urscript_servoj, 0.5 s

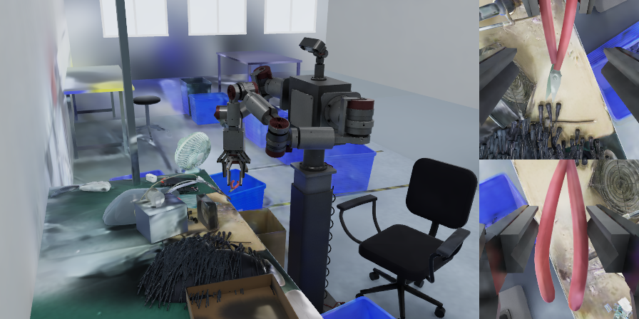R joints 159 -92 -128 -72 49 79 -2, 388 106 140, 27 64 -72, 92 -38 0, 38. L joints -3 90 -25 -62 -81 109 39, 407 149 191, 0 -1 -100, -91 42 0, 64. Camera 938 1675 853, -32 -88 -34, -94 34 0
servoj([2.7834, -1.6036, -2.2363, -1.2520, 0.8547, 1.3702, -0.0409]) # right
rq_move(138) # right
servoj([-0.0479, 1.5641, -0.4443, -1.0750, -1.4156, 1.9047, 0.6736]) # left
rq_move(58) # left

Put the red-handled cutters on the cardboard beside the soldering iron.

servoj([2.7833, -1.6169, -2.2302, -1.2221, 0.8591, 1.3589, -0.0652]) # right
rq_move(255) # right
servoj([-0.0036, 1.5775, -0.4218, -1.0902, -1.3893, 1.8673, 0.6678]) # left
rq_move(63) # left
